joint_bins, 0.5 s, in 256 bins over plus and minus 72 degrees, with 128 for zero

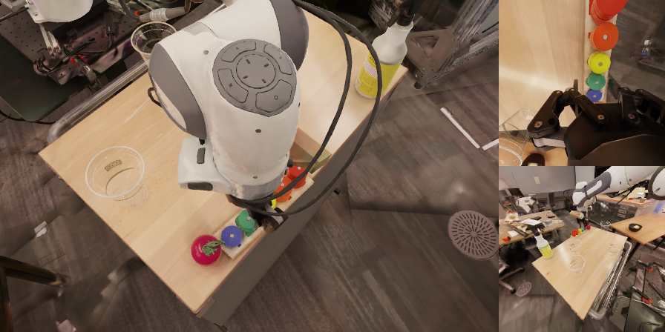R joints -6 59 -5 -55 5 114 84, 766 -121 51, -4 0 -100, 100 -7 -4, 62. Camera 897 -267 601, -30 34 -89, 74 67 1

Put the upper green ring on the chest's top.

128 128 128 127 128 130 127 182
